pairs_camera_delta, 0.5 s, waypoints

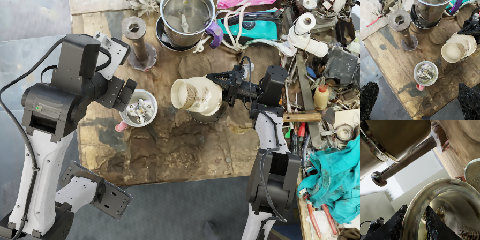R 88 -117 1081, -94 -32 15, -10 66 74, 23. L -147 -96 802, 23 -29 93, 87 48 -6, 94. Camera 1188, 1 -13 -99

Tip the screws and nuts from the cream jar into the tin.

R: position x=+1 y=+10 z=+7 rotation rx=-1.6 ry=-2.2 rz=-1.1 grip=-23 | L: position x=+0 y=+0 z=+0
